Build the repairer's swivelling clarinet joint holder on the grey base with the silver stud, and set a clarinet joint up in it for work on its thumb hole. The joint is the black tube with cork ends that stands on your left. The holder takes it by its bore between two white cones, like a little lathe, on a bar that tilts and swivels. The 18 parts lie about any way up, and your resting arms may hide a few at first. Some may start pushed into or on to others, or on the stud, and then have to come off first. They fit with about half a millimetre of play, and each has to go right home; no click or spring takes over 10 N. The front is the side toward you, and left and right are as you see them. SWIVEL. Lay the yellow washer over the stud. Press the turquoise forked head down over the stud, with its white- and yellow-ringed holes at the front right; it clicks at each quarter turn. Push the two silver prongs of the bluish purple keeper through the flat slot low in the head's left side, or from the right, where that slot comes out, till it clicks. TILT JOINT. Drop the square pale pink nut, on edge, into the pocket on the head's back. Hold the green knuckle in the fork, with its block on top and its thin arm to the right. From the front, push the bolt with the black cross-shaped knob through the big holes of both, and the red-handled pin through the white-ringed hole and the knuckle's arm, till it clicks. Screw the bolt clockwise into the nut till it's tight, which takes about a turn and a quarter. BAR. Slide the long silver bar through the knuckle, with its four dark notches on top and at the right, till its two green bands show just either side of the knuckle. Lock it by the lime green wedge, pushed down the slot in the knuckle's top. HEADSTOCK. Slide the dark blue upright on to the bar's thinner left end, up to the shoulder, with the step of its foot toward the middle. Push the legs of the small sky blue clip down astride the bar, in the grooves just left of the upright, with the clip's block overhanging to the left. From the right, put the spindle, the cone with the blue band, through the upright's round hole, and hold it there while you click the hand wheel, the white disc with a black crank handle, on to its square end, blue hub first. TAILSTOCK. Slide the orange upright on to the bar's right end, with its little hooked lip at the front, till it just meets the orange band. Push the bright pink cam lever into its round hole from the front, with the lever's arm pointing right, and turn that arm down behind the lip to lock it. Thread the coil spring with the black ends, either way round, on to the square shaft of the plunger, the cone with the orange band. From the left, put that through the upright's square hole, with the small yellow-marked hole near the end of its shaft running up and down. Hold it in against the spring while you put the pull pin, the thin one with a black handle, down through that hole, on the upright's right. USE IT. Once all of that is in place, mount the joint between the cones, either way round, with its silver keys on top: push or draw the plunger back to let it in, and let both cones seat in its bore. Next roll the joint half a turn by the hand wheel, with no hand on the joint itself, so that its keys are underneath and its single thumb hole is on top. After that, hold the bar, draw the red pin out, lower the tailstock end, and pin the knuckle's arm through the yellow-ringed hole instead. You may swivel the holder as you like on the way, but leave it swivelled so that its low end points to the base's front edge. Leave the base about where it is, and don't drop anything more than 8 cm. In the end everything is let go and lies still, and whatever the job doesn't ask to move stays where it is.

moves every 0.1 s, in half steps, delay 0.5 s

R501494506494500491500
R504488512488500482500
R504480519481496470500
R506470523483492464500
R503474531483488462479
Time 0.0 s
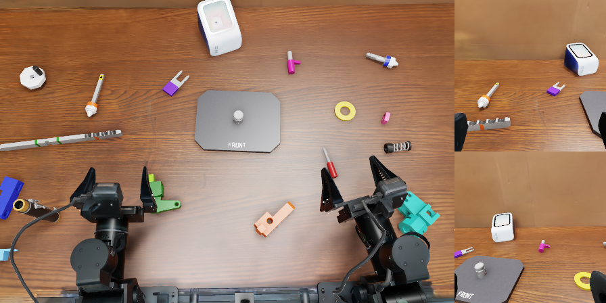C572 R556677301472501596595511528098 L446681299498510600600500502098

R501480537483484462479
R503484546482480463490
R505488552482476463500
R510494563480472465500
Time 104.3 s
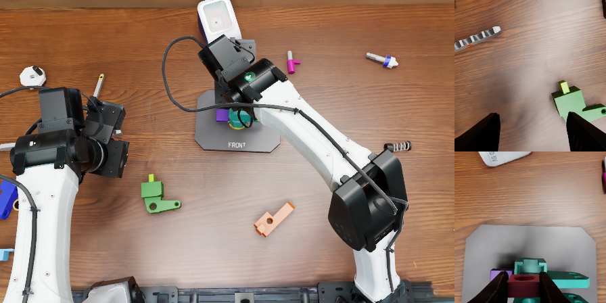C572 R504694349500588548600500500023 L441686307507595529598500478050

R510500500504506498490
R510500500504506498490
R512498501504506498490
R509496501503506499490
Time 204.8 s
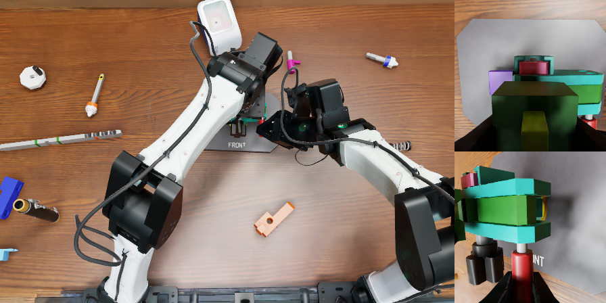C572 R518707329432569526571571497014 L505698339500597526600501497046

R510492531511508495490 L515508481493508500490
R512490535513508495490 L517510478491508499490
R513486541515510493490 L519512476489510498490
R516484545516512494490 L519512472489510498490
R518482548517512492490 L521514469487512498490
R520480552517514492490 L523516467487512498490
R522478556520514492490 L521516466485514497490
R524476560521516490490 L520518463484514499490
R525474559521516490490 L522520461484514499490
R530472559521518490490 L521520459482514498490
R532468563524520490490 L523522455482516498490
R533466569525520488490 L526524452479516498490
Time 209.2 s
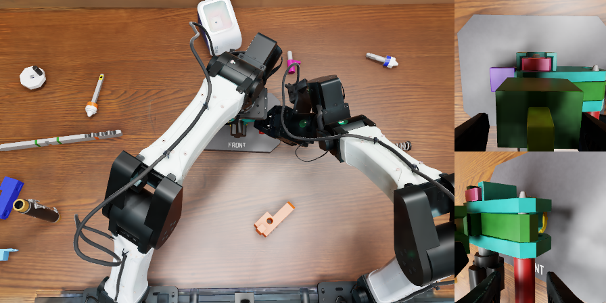C572 R518706332433568528571571498034 L505698338500597524600501497066

L504500501
hold
hold
hold
hold
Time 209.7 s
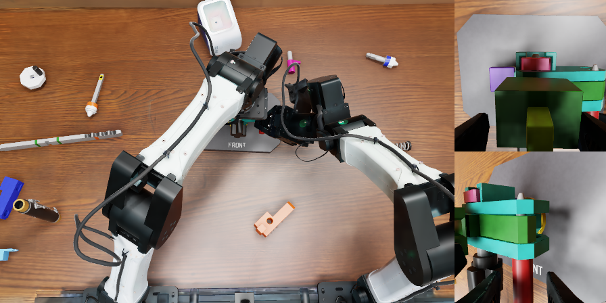C572 R518707332433569528571570498034 L505698338500597524600501497066

hold
R508492496 L498490499
R517484492 L498478496
R524470490 L499464494
R524452493507496500500 L500456493
R502428501519488496518 L502444489503500499470
R479410513529480493518 L502432489504500498470
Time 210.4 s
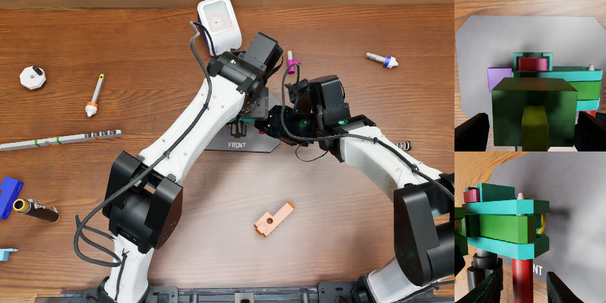C572 R518707332433569528571570498034 L505697338501597524600500497066

R460392526541474489508 L485422497503492495486
R452388528547472484500 L465416505503484495500
R447398517544472482500 L445444520500474493500
R447410507540476481500 L422476539498466492500
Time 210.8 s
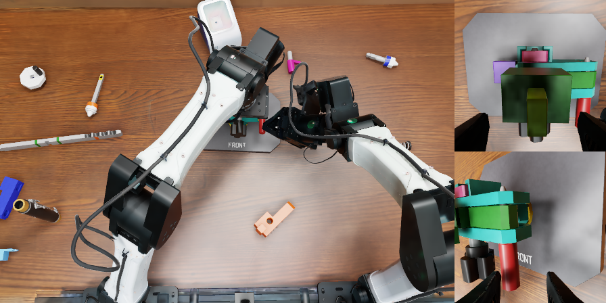C572 R523705330435572526573568495039 L505692337500597523600501497059

R450420502536480483500 L412504544496464492500
R444438483528484483500 L414520538493464493500
R437450469521486483500 L419526534490466493500
R427460458516488484500 L416534530488466492500
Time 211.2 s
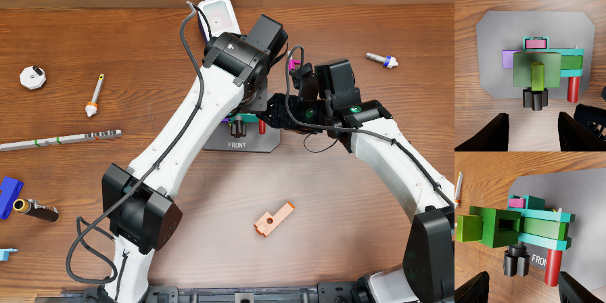C572 R519691333436571530576563513052 L504680335500598522600501498037

R450466473514494490500 L441532523489476495500
R457478471510498492500 L440532517489476495500
R457492461504502491500 L437534518490474493500
R444498444501502491500 L419536522490468493500
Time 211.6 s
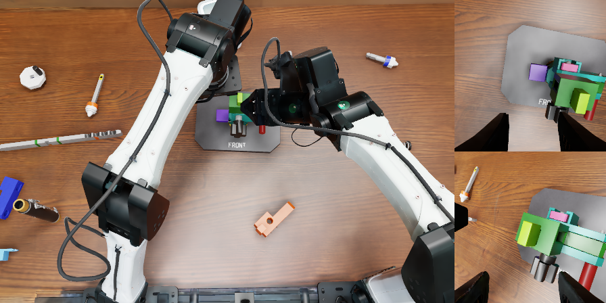C572 R510683332439572533579553530052 L490678341500598522599496516037

R457496456499504494500 L433536517489474495500
R463506465506506492500 L433542513489474495500
R464518468511504488500 L429542512488472492500
R454530461516502484500 L414542512488466492500
